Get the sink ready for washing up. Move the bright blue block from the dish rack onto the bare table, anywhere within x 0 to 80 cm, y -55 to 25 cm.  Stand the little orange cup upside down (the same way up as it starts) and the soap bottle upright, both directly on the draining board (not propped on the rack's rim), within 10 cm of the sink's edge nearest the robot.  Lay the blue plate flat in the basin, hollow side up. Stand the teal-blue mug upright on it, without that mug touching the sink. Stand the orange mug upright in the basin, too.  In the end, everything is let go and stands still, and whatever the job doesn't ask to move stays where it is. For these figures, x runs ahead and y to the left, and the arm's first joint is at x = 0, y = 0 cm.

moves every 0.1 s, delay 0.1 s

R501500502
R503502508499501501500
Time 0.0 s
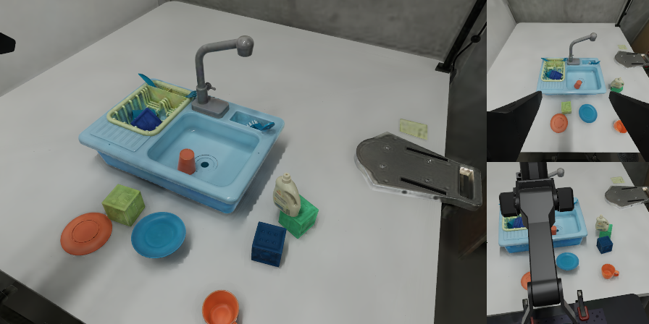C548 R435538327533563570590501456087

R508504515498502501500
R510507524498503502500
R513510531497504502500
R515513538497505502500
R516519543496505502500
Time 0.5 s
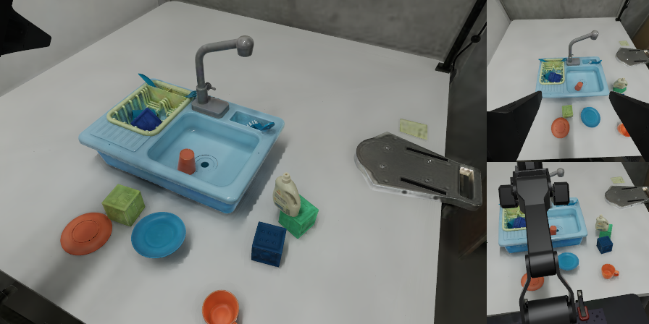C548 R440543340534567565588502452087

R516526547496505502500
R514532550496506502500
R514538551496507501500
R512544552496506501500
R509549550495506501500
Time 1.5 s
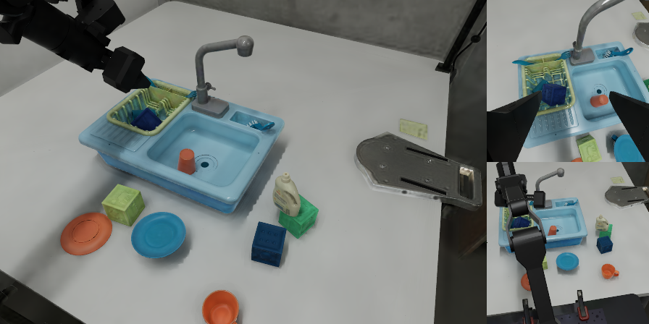C548 R448590385543578546577496436087

R498546520498504499500
R498538515498503499500
R498528510
R499516506499501500500
R500506503
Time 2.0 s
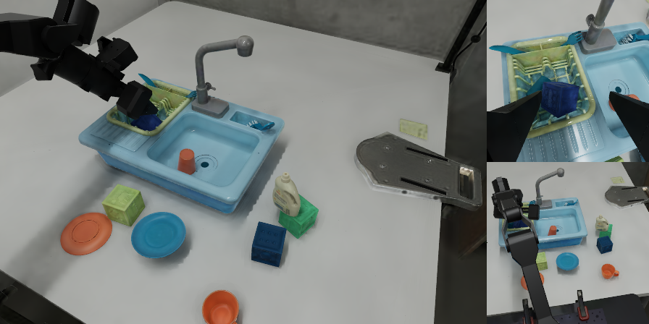C548 R446608391545579542574493433087

hold
hold
hold
hold
R503506498
R506511498
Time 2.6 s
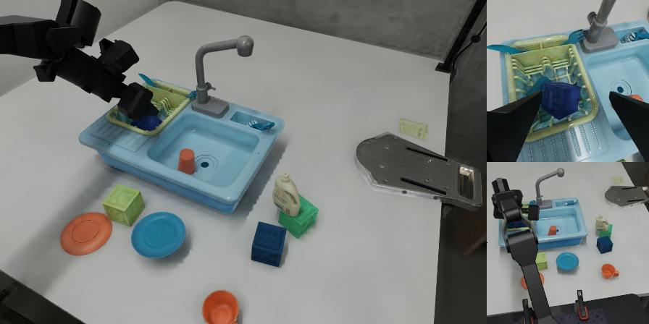C548 R446608391546579541574493433087

R507514498501501500500
R507513498
R506514498
R504510498
R506503495
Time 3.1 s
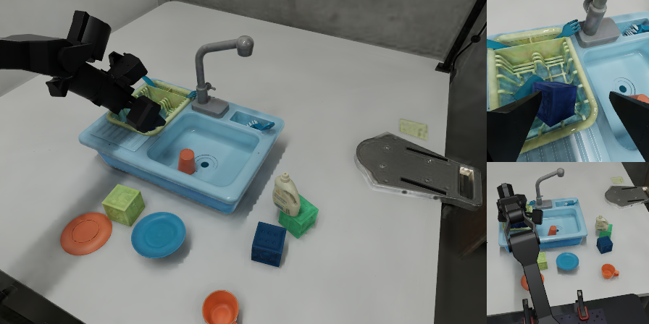C548 R450615390546578542573494432087

R507501492
R507501491
R507500492
R507500493
R507500493
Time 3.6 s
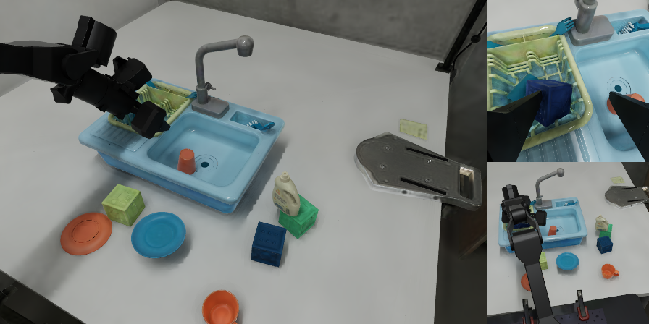C548 R452614387546578543573494432087

R507501494
R506501494
R503500496
R500489501
R496479504
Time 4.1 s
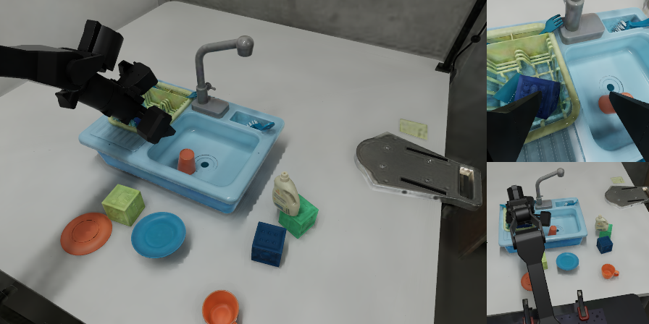C548 R455614384546579541573493431087

R496482504
R499493502
hold
hold
hold
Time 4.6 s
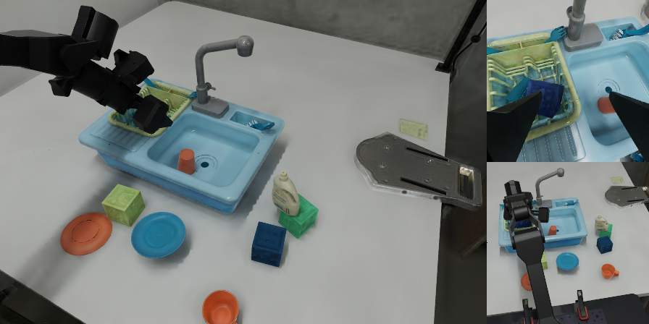C548 R454610385546578542573494432087

hold
R497501503
R490503511500502501500
R482506519500504502500
R476507522500506502500
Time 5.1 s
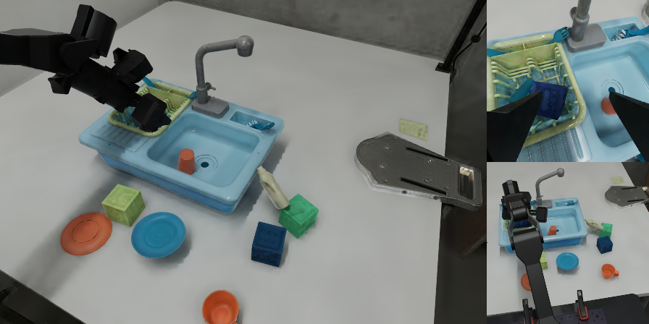C548 R451611389546579541571494430087

R477506519500505501500
R484504512500504500500
R494502505
hold
hold
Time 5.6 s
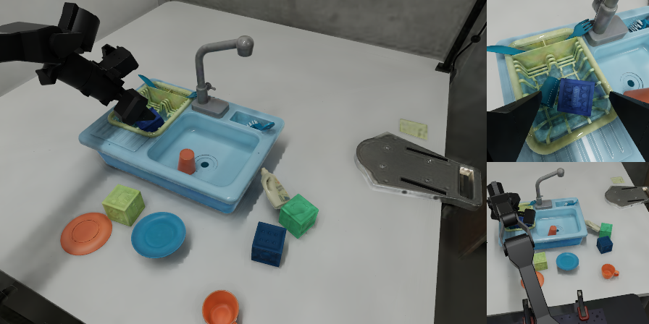C548 R444613395548579538567494426087

hold
hold
hold
hold
R500502500500499500477
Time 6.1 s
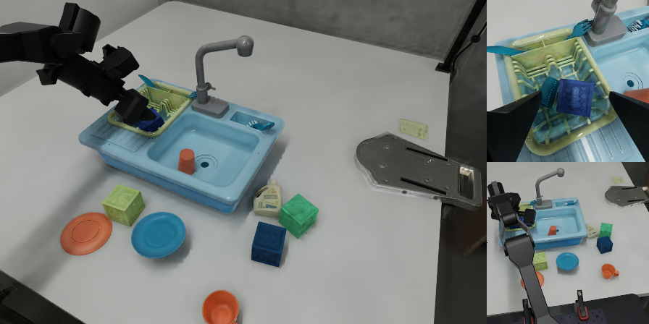C548 R444613395548579538567494426087

R500504499499499499477
R499505499498498499490
R500505499498498499509
R500505499
R500506499498499499500
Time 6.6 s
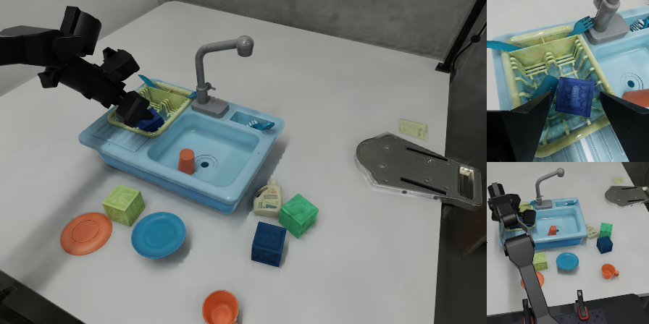C548 R444615394548579537569493428062

R500506499497498499500
R499504500498498499500
R500504500
R501505500
R501506500
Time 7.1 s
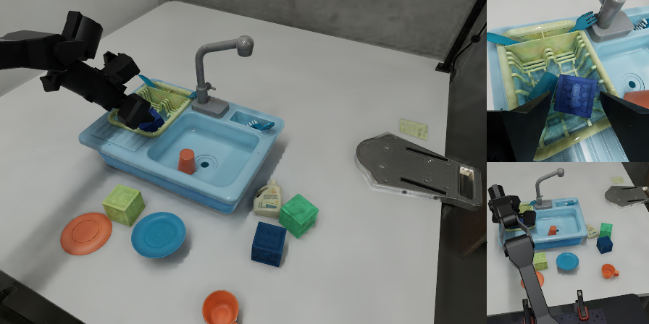C548 R444617394549579537570490429062

R502505501
R501505501
R501504501
R501505501
R501504501
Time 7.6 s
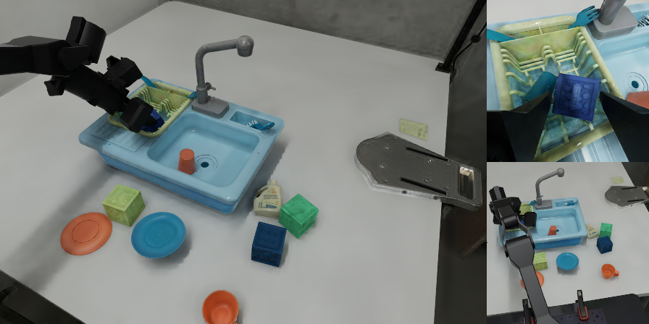C548 R445619394549579536570490429062

R501505501
R501504501
R501503501
R501502500
hold
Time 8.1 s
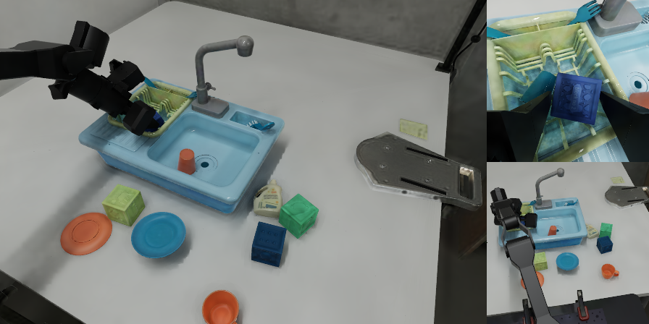C548 R446621395549579536570490429062

hold
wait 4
R500500500500500500495
R499500500500500500495
R500500500500500500492
R500499500500500500492
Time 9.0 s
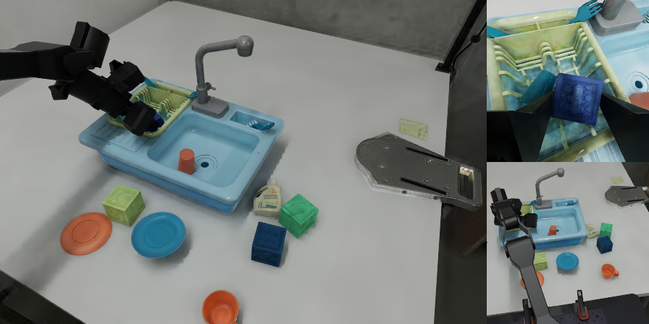C548 R445621395548580536570490429055

R500500500500500500495
R500499501500500500492
R500499500500500500492
R500499501500500500495
R500501500500500500492
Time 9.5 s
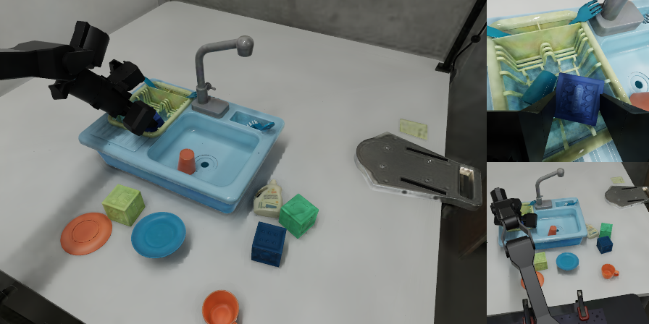C548 R445621395548580536570490429047

R500500500500500500495
R500501500500500500495
R501500500500500500495
R500500500500500500506
R496478501501497499500
R491455502501494498500
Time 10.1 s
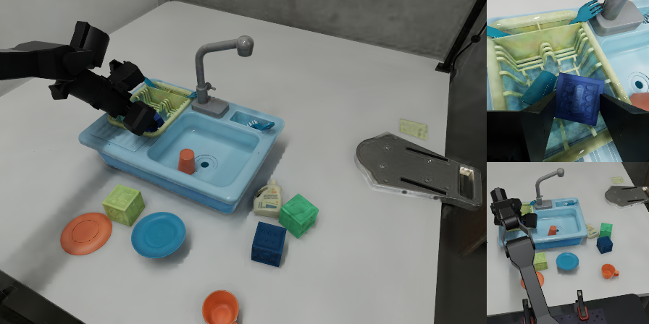C548 R445620395548580537571490430046

R493452502502492498500
R497461501502492498500
R488471490501493498500
R477470480501494499500
R469468476501494499500
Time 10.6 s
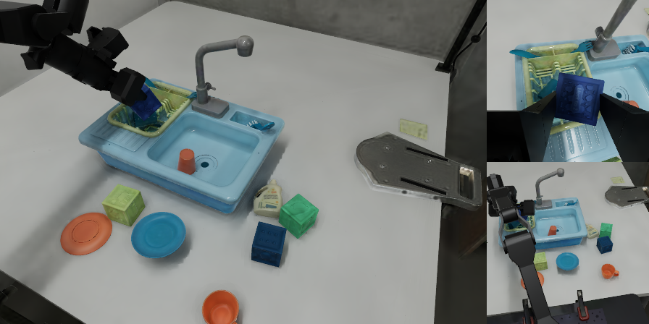C548 R440599392546577545579489439046

R470468476501494499500
R471469475501494499500
R471468475501494499500
R471467476501494498500
R471468476501494498500
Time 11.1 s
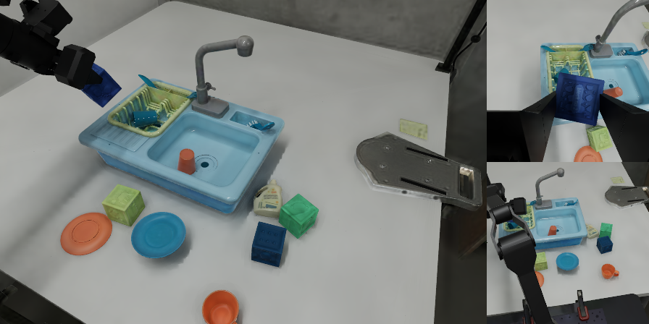C548 R425582380542575551584489447046

R471468476501494499500
R472469475501494499500
R483480485501497499500
R494494495
hold
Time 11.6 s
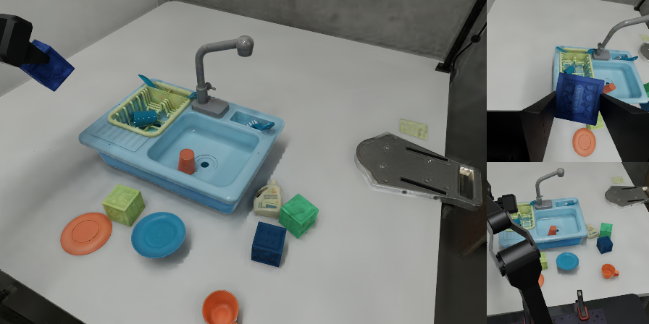C548 R415570372540573555588488454046

hold
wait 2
R499503500499498500500
R498509500497495500500
R495520500493491500500
R493531498489486499500
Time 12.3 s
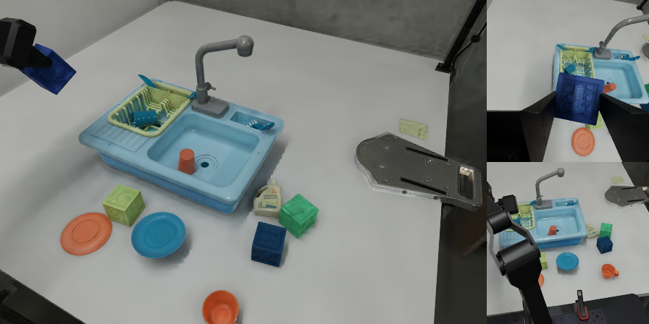C548 R414572372537575555589486457046

R490539497487481499500
R487545494486478500500
R485548492485475501500
R484550489485473502500
R483551485486471503500
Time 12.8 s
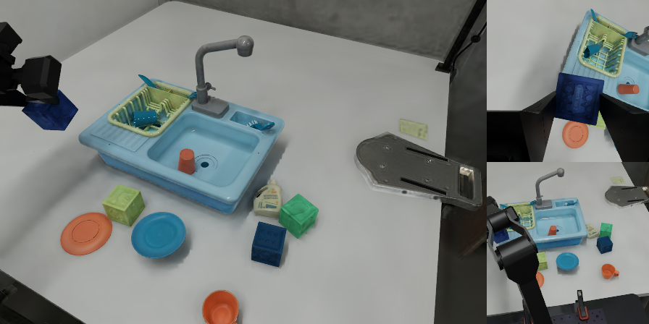C548 R408596368516588545598482501046

R482549482488471504500
R481547480489471505500
R481542479491472506500
R481538479493474507500
R483533479495476507500
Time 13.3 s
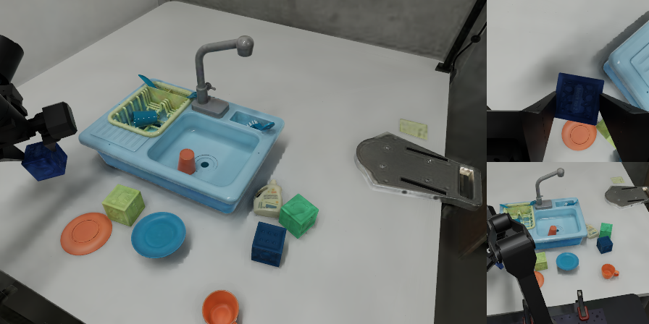C548 R400616359491595531589493545046

R485527481497479507500
R488520484498484506500
R491514488499488505500
R494509492499493503500
R497503498500497501500
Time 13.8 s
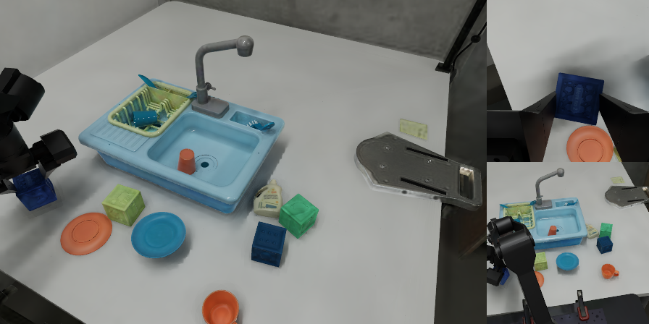C548 R393627350473594521571505570046

hold
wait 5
R500502500
R500503500
R500505500
R500505499
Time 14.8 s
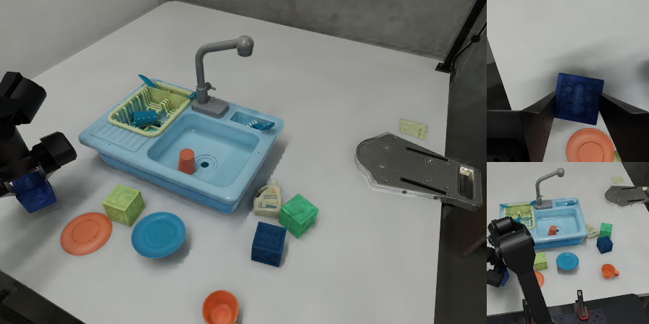C548 R393628350473594522571504571046

R500505499
R500505499
R500505500
R500505499
R500505499
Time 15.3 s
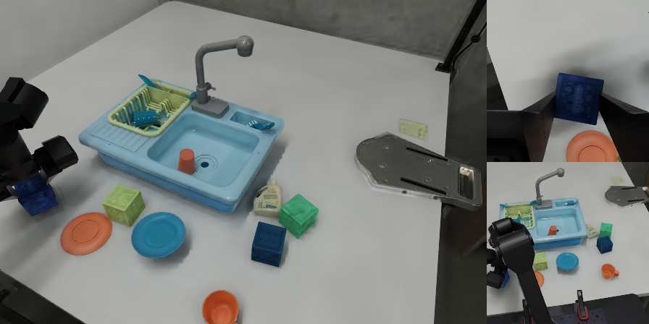C548 R393630350473594521571504571046

R500505500
R500505500
R500505500
R500505500
R500505499
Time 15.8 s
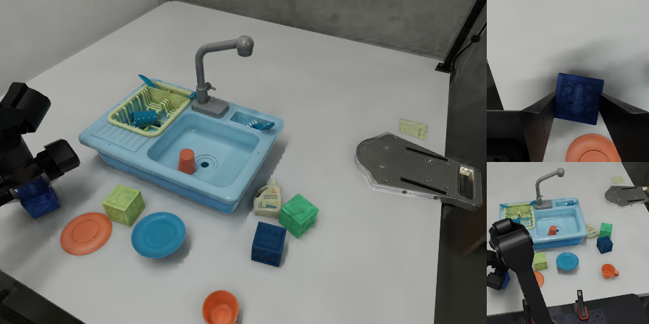C548 R393633350473594521571504571046

R500505499
R500505499
R500500500
R500500500
hold
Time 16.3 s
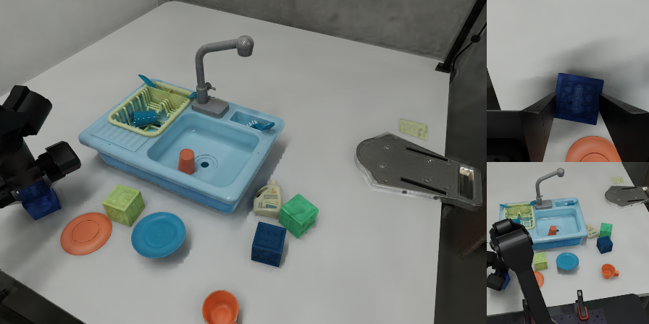C548 R393634350473594521571504570046

hold
hold
R500501500500500500526
R500501500501500500526
R500501499500500500515
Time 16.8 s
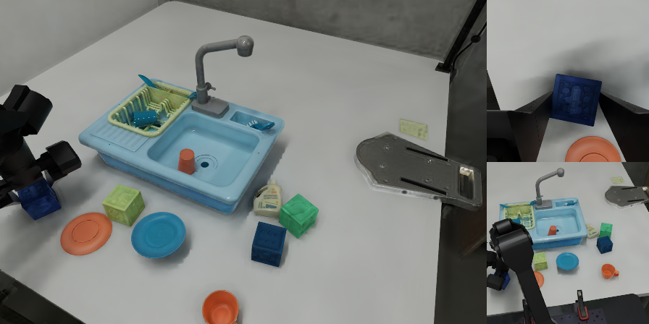C548 R393634350473594522571504570075

hold
hold
hold
hold
R506479495
R512457490
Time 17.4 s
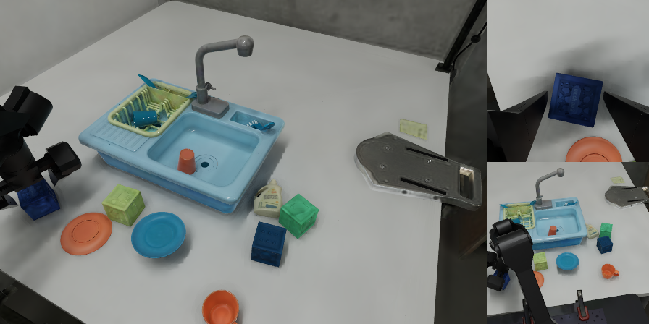C548 R394632350473594522571504570071

R524454497
R533464505
R539469510
R538468510
R537467510
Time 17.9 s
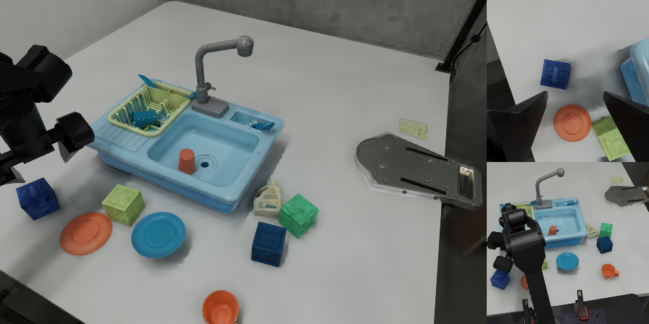C548 R410612352473594522571504570071

R537468509
R522481506
R507494502
R498502500
hold
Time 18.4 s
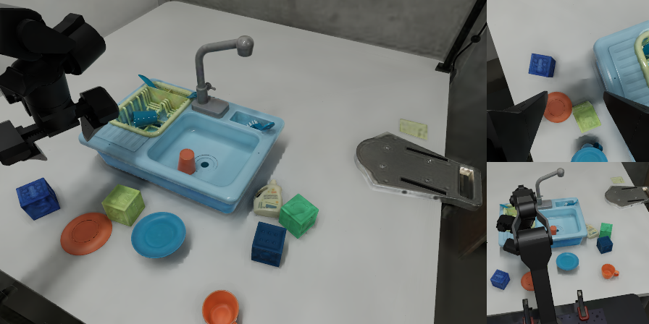C548 R419605354472594522571504571071

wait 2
R502500501501501499500
R506502503500505499500
R513503505499511499500
R521504509498516499500
R526506510498520498500
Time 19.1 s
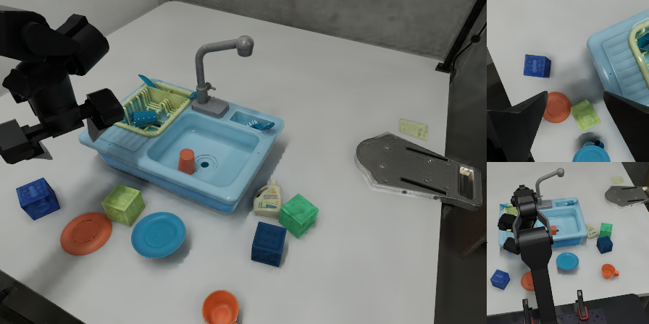C548 R423606356476594524579504561071

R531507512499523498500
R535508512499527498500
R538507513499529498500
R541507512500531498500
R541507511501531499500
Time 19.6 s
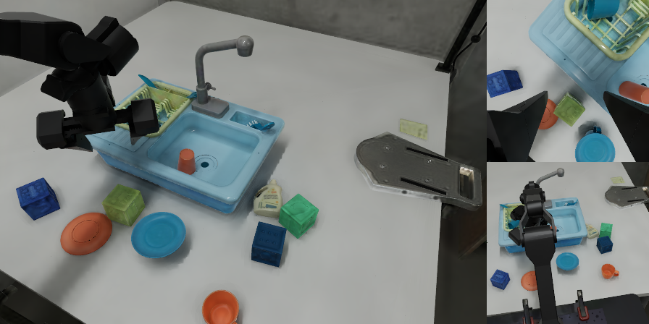C548 R441610362493595529598502519071

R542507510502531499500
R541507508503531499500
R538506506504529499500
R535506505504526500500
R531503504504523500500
